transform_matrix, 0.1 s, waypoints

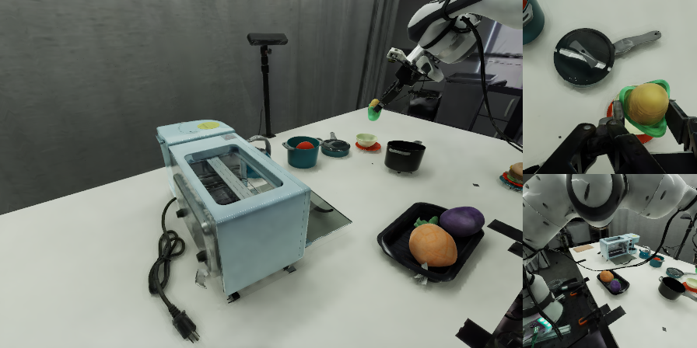R 783 -329 171, 47 25 -85, 46 -89 -1, 42. Camera 272 563 457, 70 -49 -52, -59 -81 -3
matrix: 0.756 0.457 0.468 0.783 0.384 -0.889 0.249 -0.329 0.530 -0.009 -0.848 0.171; gripper: 0.042

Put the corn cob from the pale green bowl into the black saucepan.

matrix: 0.797 0.457 0.396 0.762 0.409 -0.889 0.204 -0.321 0.445 -0.001 -0.895 0.171; gripper: 0.002
